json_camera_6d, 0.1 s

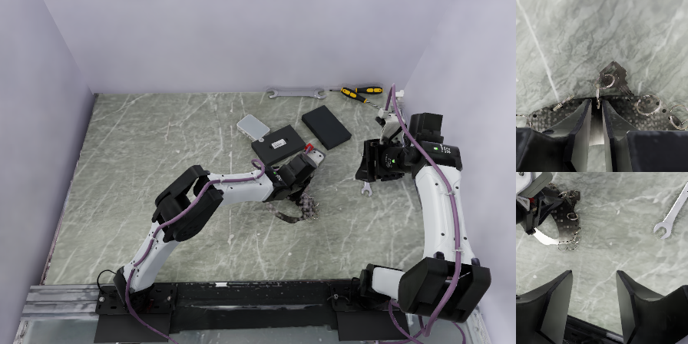R 281 2 879, -36 -5 93, 93 -11 35, 43. L 123 49 1063, 40 -9 91, 79 54 -29, 12. Camera 957, 2 -52 -86
{"right": {"position": [0.281, 0.002, 0.879], "rotation": [-0.088, -0.992, -0.087, 0.930, -0.114, 0.350], "gripper": 0.043}, "left": {"position": [0.123, 0.049, 1.063], "rotation": [0.463, -0.838, -0.288, 0.790, 0.538, -0.294], "gripper": 0.012}}

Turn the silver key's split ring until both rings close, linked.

{"right": {"position": [0.281, 0.002, 0.879], "rotation": [-0.089, -0.992, -0.087, 0.930, -0.114, 0.349], "gripper": 0.044}, "left": {"position": [0.126, 0.045, 1.059], "rotation": [0.451, -0.840, -0.301, 0.790, 0.533, -0.302], "gripper": 0.017}}
